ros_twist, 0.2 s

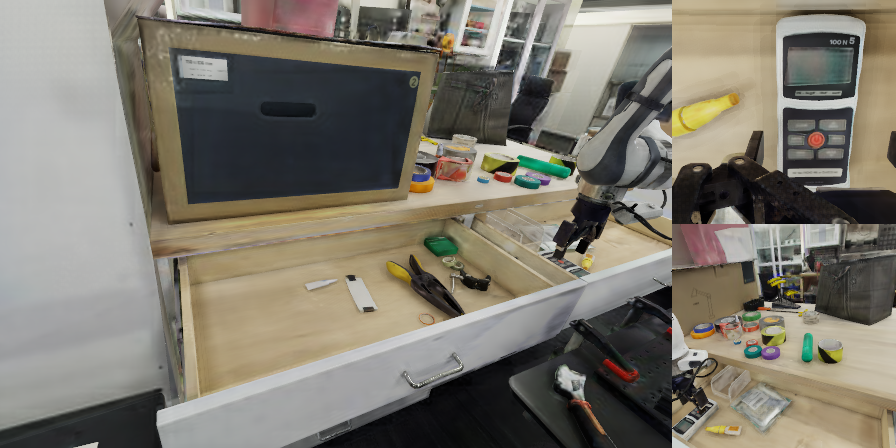R 386 -173 -94, -2 1 -100, 2 100 0, 85. Camera 33 705 311, 78 -42 -47, -43 -90 10

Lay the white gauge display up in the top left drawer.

twist: {linear: {x: 0.000, y: 0.000, z: -0.054}, angular: {x: 0.00, y: 0.00, z: 0.00}}
gripper: {position: 0.085}
